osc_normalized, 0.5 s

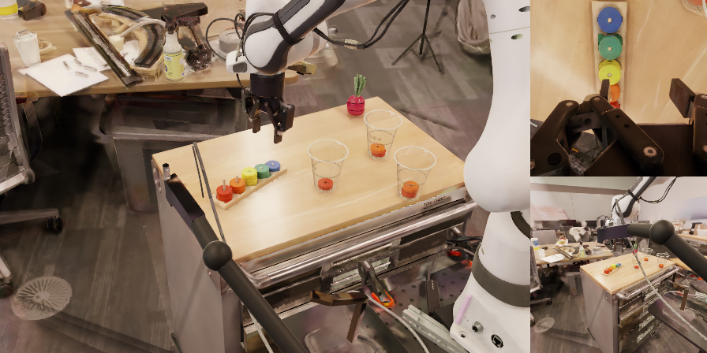R 594 165 147, 0 1 -100, -92 -39 0, 64. Camera -492 669 913, 73 -34 -59, -42 -91 0

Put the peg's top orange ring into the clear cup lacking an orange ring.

[-0.003, 0.328, -0.327, 0.007, 0.005, -0.009, -0.48]
